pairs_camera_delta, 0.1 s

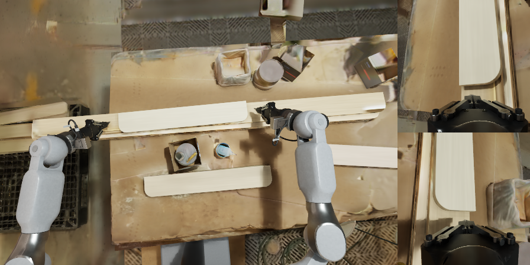R 259 -109 974, -37 -28 88, -9 -94 -33, 0. L -408 -45 967, 29 -35 89, 9 94 34, 0. Camera 1088, 0 -14 -99

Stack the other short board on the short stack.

R: position x=+0 y=+0 z=+0 rotation rx=+0.0 ry=-0.1 rz=+0.0 | L: position x=+2 y=+0 z=+1 rotation rx=+0.1 ry=+0.0 rz=-0.1
